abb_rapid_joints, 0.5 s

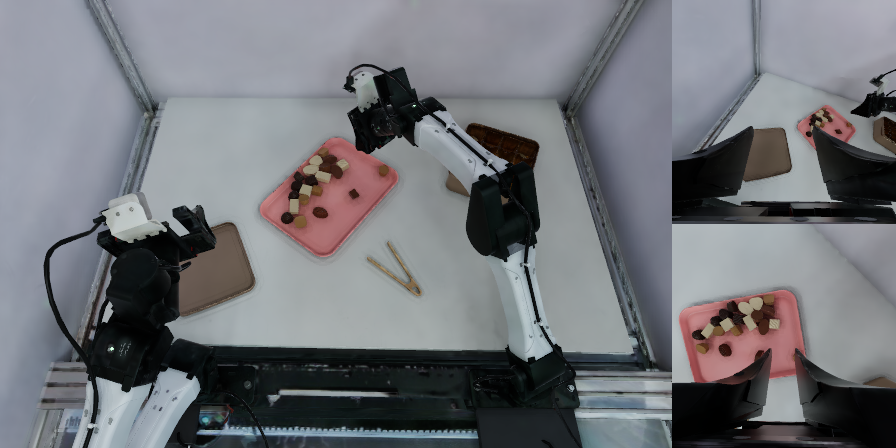R joints 27 136 123 -33 -11 -11, 530 -9 129, 53 48 -70, 67 -74 0, 31. L joints -15 17 36 -24 -27 -13, 213 324 296, 97 22 -7, 23 -95 21, 90. Camera -178 35 946, 51 2 -86, 2 -100 -1
T_ROB_R: MoveAbsJ [26.6,135.6,123.1,-33.1,-10.8,-10.6], vmax, fine, tool0;
T_ROB_R: g_MoveTo 31.0;
T_ROB_L: MoveAbsJ [-15.0,16.6,35.6,-23.7,-27.5,-13.3], vmax, fine, tool0;
T_ROB_L: g_MoveTo 89.8;

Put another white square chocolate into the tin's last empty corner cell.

T_ROB_R: MoveAbsJ [29.6,142.5,121.8,-26.5,-8.7,-8.2], vmax, fine, tool0;
T_ROB_R: g_MoveTo 36.4;
